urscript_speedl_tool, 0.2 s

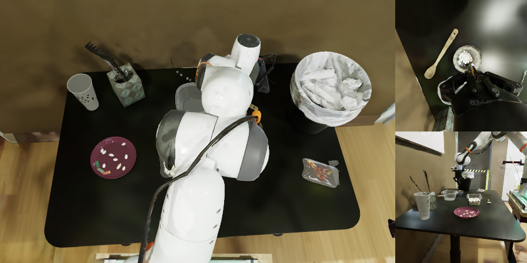R 151 996 634, -1 100 0, 3 0 -100, 8. Camera 1137, 0 89 45, 100 0 0

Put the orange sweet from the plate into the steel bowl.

speedl(in_tool([0.002, 0.000, 0.003, 0.00, 0.00, 0.00]), a=5)
rq_move(254)
